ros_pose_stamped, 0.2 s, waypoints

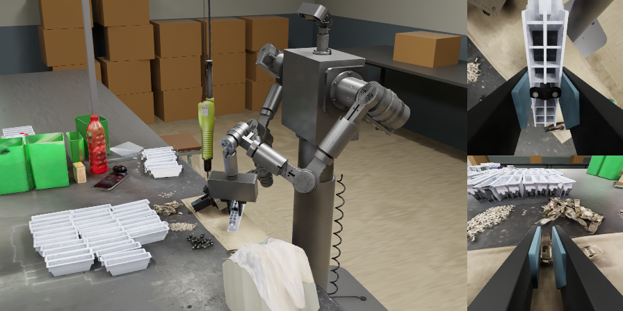R 466 -37 24, 91 -6 -41, -7 -100 0, 11. L 392 178 94, -19 -28 -94, -84 55 0, 24. Camera 942 1678 871, -32 -88 -34, -94 34 0
right_pose: {position: {x: 0.4663, y: -0.0368, z: 0.0243}, orientation: {x: 0.839, y: -0.029, z: 0.543, w: 0.019}}
right_gripper: {position: 0.0109}
left_pose: {position: {x: 0.3915, y: 0.1783, z: 0.0941}, orientation: {x: 0.469, y: -0.866, z: 0.082, w: 0.152}}
left_gripper: {position: 0.0240}

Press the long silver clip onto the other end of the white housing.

right_pose: {position: {x: 0.4663, y: -0.0369, z: 0.0440}, orientation: {x: 0.839, y: -0.028, z: 0.543, w: 0.019}}
right_gripper: {position: 0.0000}
left_pose: {position: {x: 0.3914, y: 0.1783, z: 0.0941}, orientation: {x: 0.469, y: -0.866, z: 0.082, w: 0.152}}
left_gripper: {position: 0.0137}
